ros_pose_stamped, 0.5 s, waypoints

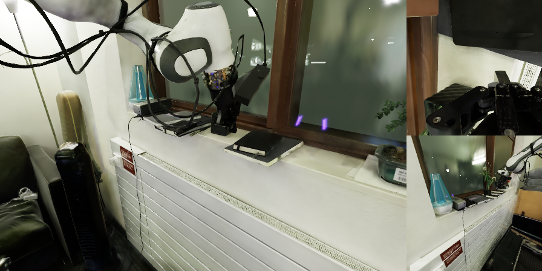R 718 -123 50, 44 6 -90, -89 -11 -44, 0. Camera 191 -484 264, 69 63 -35, 67 -74 -2
pose: {position: {x: 0.7175, y: -0.1230, z: 0.0499}, orientation: {x: -0.729, y: 0.646, z: -0.147, w: 0.173}}
gripper: {position: 0.0002}

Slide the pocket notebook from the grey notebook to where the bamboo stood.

pose: {position: {x: 0.7267, y: -0.1514, z: 0.0281}, orientation: {x: -0.725, y: 0.651, z: -0.145, w: 0.172}}
gripper: {position: 0.0000}
